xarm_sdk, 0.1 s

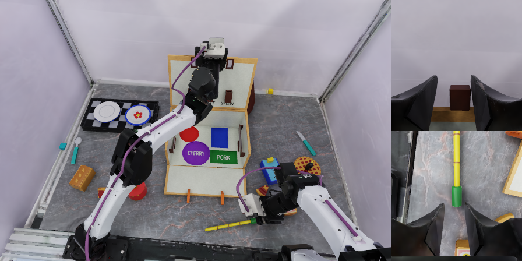R 137 -219 63, -16 51 -85, 97 26 -2, 32. L 603 -13 374, 93 4 36, 4 -100 1, 48. Camera -83 -12 884, 55 3 -83, 8 -100 2
right.set_servo_cartesian([137.1, -219.0, 63.0, -178.3, -32.3, 104.1])
right.set_gripper_position(309)
left.set_servo_cartesian([602.7, -12.6, 373.6, 0.8, -68.9, -178.7])
left.set_gripper_position(471)

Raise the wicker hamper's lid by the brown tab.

right.set_gripper_position(322)
left.set_servo_cartesian([588.9, -21.4, 379.4, 0.1, -70.0, -178.0])
left.set_gripper_position(484)
